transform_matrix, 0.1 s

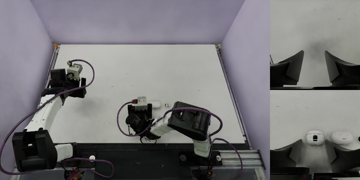R 269 -14 30, 95 3 -31, 4 -100 2, 67. L 326 301 132, 68 -17 -71, -24 -97 1, 60. Camera -169 6 949, 52 0 -86, -1 -100 -1
right matrix: 0.311 0.043 0.950 0.269 0.035 -0.999 0.034 -0.014 0.950 0.023 -0.312 0.030; gripper: 0.067
left matrix: 0.692 -0.237 0.682 0.326 -0.165 -0.972 -0.170 0.301 0.702 0.005 -0.712 0.132; gripper: 0.060

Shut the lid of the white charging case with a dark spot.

right matrix: 0.297 0.014 0.955 0.254 0.013 -1.000 0.011 -0.016 0.955 0.009 -0.297 0.075
left matrix: 0.692 -0.237 0.681 0.326 -0.165 -0.972 -0.170 0.301 0.702 0.005 -0.712 0.132
